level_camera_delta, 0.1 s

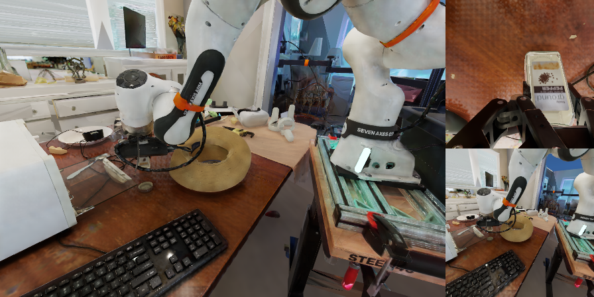R -276 356 660, -20 85 49, -94 -3 -33, 41. Camera 413, 2 43 90, 100 -4 0

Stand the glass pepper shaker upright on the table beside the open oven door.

R504495513504501500461
